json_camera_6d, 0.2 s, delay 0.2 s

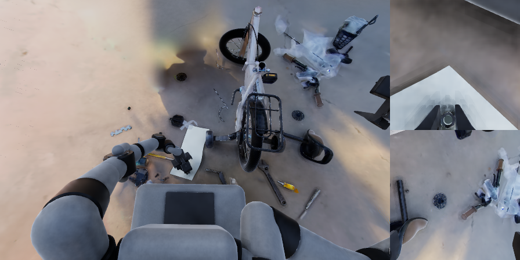R 504 -90 480, -10 -32 94, 43 -87 -25, 89. L -40 226 902, 34 84 42, -87 45 -20, 11. Camera 933, -1 -43 -90
{"right": {"position": [0.504, -0.090, 0.480], "rotation": [-0.896, -0.386, -0.221, 0.434, -0.866, -0.249], "gripper": 0.089}, "left": {"position": [-0.040, 0.226, 0.902], "rotation": [0.360, 0.298, -0.884, -0.869, 0.453, -0.200], "gripper": 0.011}}

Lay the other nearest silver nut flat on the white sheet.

{"right": {"position": [0.504, -0.090, 0.481], "rotation": [-0.896, -0.385, -0.222, 0.434, -0.866, -0.248], "gripper": 0.089}, "left": {"position": [-0.037, 0.228, 0.904], "rotation": [0.354, 0.298, -0.886, -0.872, 0.449, -0.198], "gripper": 0.022}}
